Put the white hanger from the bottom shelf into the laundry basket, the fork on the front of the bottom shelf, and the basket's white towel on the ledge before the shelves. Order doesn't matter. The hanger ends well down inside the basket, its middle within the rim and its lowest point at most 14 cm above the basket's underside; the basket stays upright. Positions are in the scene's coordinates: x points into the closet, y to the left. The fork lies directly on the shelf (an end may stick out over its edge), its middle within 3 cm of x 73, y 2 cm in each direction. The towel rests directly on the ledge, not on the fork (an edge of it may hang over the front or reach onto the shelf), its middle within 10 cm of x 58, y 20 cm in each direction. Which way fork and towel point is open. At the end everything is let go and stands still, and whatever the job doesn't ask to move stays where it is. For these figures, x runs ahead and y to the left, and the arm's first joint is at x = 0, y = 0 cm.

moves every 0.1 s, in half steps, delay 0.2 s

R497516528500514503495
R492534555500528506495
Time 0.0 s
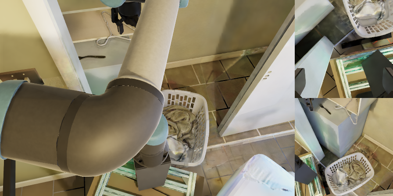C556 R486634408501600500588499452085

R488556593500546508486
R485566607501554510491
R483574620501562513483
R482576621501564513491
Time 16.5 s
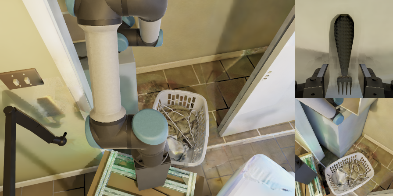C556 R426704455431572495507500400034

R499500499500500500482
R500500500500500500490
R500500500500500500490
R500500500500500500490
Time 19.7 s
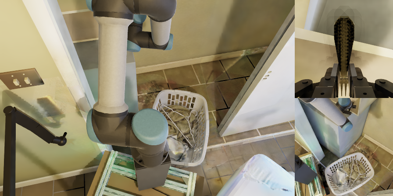C556 R460700504461572557417500444011

R500498503500500500515
R500496503500500500515
R501496501500500500515
R500494500500500500507
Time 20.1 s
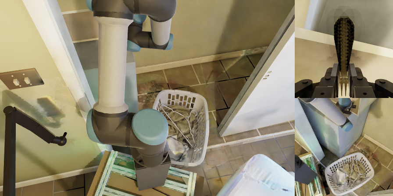C556 R460700504461572557417500444015

R512478480
R523462461
R543442424
R553434403
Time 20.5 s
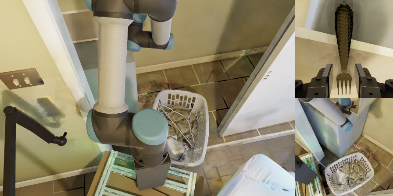C556 R462698502461572557417499444026

R565440383
R570452380
R585490383496506499500
R594518391492508497500
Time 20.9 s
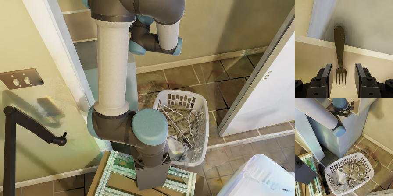C556 R471688484461572557417499444026

R601556409484510496500
R601572420483510494500
R603586430482512496505
R603590430482512496505
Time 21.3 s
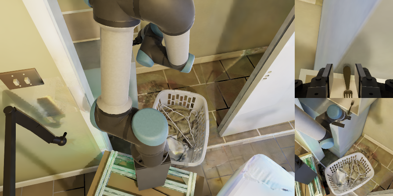C556 R489692465465577554415498448026

R601594432482512496507
R597596430482512496500
R593602432482512496500
R590604432482512496500
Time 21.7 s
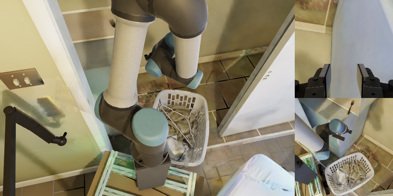C556 R507709453472583547411495455032

R584610432483512494500
R581612432484510496500
R574618433486510497500
R571620436486510497500
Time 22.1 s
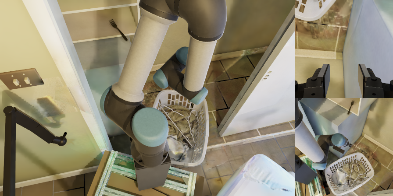C556 R524728441478589540408494462033

R566622436486510497500
R564624437486508497500
R559626437486508497500
R556630440487508496500
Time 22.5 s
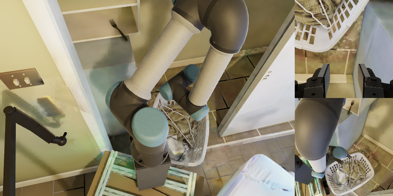C556 R537749429482593533405493469033

R553630440489508497500
R552632441489506497500
R549632441490506498500
R546634444489506497500
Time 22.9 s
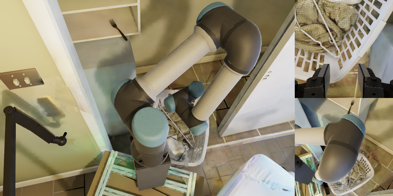C556 R547773418486595527404493474033

R540638449490506498500
R534640455490506498500
R526646463494504500500
R519646470496504499500
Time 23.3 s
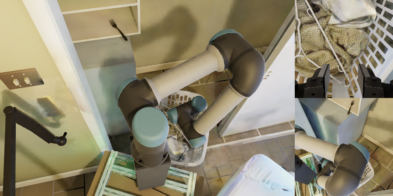C556 R556798409488597521403493478033

R510650479
R504650484
R500652489
R497652491
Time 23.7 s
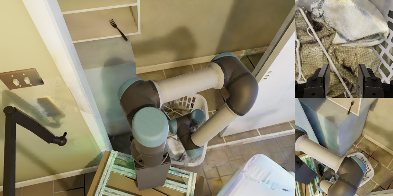C556 R560824404490598519402493480033

R497650491
R497648491
R497630491
R496614493
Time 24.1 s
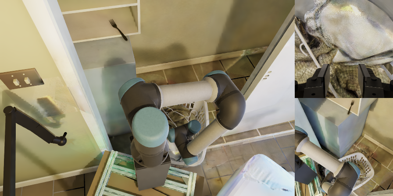C556 R560852403490598520402494480033

R494580494
R494558494
R496526496
R497512497
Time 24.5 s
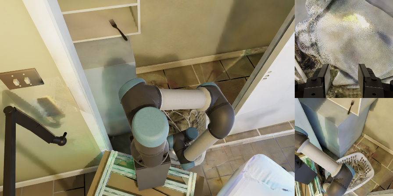C556 R560871402490598520402494480033

R497502497
R497502497
R497502497
R497502497
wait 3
R497524497
R496546496
R493558499
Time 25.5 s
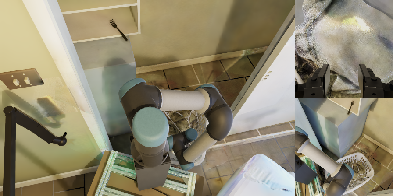C556 R560874402489598519402493480033

R493552501
R500500500
R500500500
R501474504
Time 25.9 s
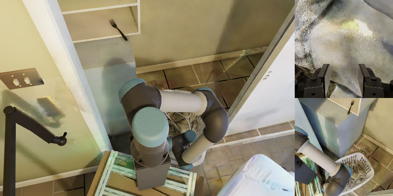C556 R559881402489598519402493480033

R500460497
R504466499
R506492500
R504498501
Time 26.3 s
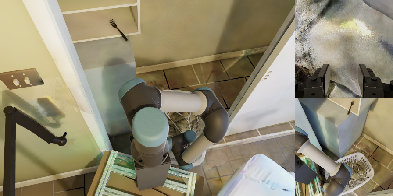C556 R559879402489598519402493480033

R504498501
R503498503
R503498503
R503498503493500499500
R501498504483500497500
R501498504483500497500
R501500504489500497500
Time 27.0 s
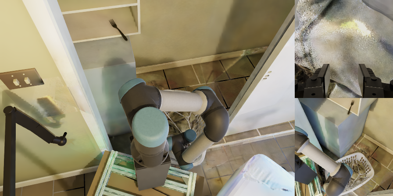C556 R559879402489598516402493481033

R503502503493500499500
R504504504492500497500
R504504504492500497500
R504502504492500497500
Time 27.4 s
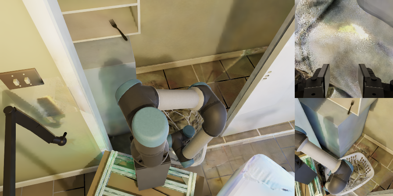C556 R558879402491599509402492481033

R504502504493500499500
R504502504
R506504506
R504504504
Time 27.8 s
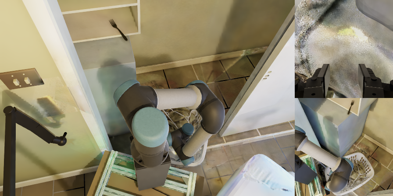C556 R558880402492600504402492482033

R501506501
R500506500497500500500
R497506500
R497506500
